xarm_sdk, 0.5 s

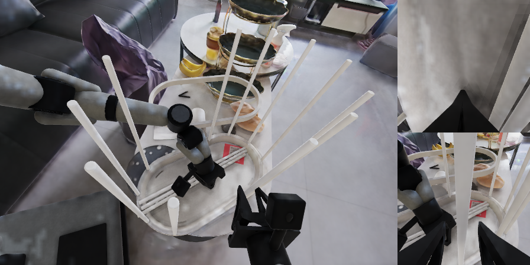R 547 -1 217, 28 90 -33, 95 -30 0, 35. L 529 83 16, 25 -40 -88, -33 82 -47, 0. Camera 382 -58 565, 25 52 -82, 95 -28 11
right.set_servo_cartesian([546.8, -0.6, 216.8, -179.7, -70.5, 72.4])
right.set_gripper_position(328)
left.set_servo_cartesian([528.7, 82.9, 15.6, -152.0, 4.2, -156.0])
left.set_gripper_position(0)

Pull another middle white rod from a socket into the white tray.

right.set_servo_cartesian([544.6, -1.7, 218.6, -180.9, -70.3, 73.6])
right.set_gripper_position(48)
left.set_servo_cartesian([526.9, 83.5, 12.7, -152.5, 3.6, -156.1])
